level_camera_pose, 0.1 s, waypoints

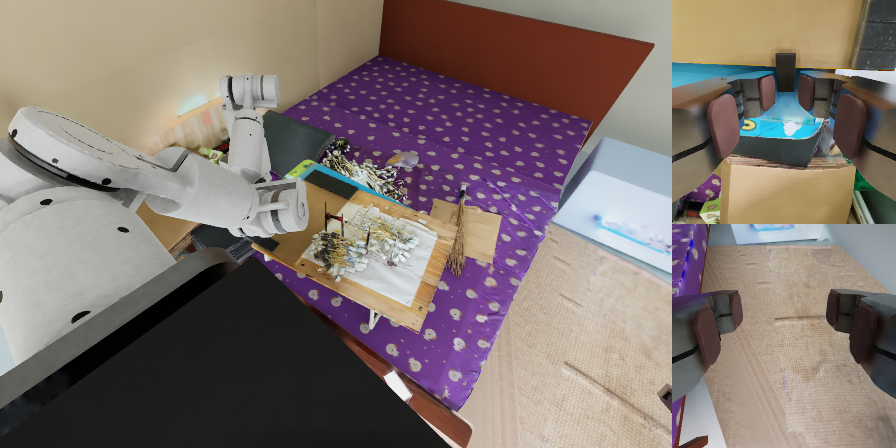R 817 823 140, 53 68 51, 69 0 -73, 101. L -261 823 736, 0 100 0, -53 0 -85, 36. Base. Head 45 50. Camera 819, 0 76 65, 100 0 0
R704706285553568551569500427101 L435706434500600500447500415036 B500500500 E500500

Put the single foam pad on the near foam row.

L436706434500600500447500415023 E495500
